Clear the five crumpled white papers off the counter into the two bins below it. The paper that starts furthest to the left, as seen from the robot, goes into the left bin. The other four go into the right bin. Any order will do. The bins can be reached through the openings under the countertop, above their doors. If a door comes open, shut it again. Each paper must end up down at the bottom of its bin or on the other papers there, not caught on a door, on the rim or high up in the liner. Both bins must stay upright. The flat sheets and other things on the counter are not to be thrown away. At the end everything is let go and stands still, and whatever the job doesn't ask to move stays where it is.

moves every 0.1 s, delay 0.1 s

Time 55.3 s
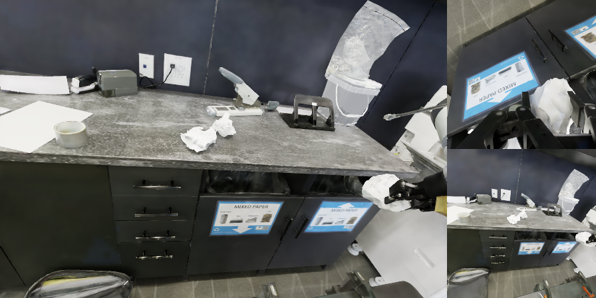C532 R647603368492590542405480524045e600456295

R537591553507496501490e549577578
R529583566511497502490
R524574575514498504490
R518559581517499504490
R516548583519500504490
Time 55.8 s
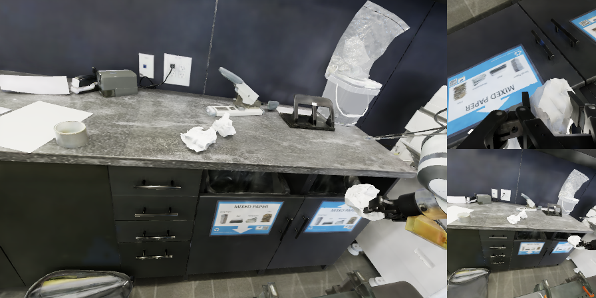C532 R652628384482584551406471515045e613476316

R513536582520500504490
R511529579520501503490
R510524573518502503490
R509522567517502502490
R508520561516503501490
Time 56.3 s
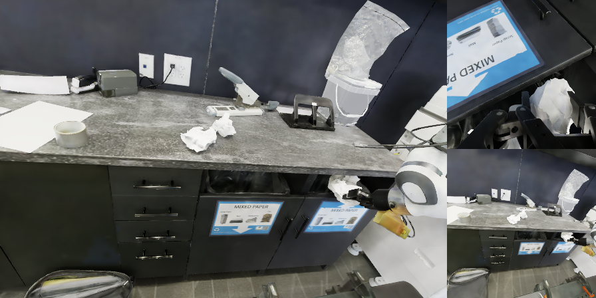C532 R649637410474569567408461505045e620494326

R508519556515503501490
R508518551513503500490
R509517547512504500490
R510516543511504499490
R510515540511504499490
